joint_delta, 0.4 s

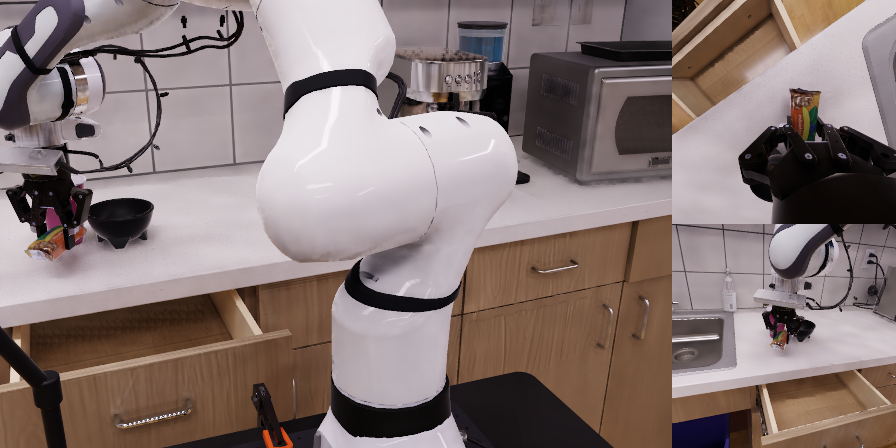R joints 16 40 13 -89 -11 128 59, 632 319 238, 1 1 -100, 48 88 1, 43. Camera -532 246 666, 88 -32 -35, -34 -94 0

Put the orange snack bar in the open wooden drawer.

R487268503108540660623460
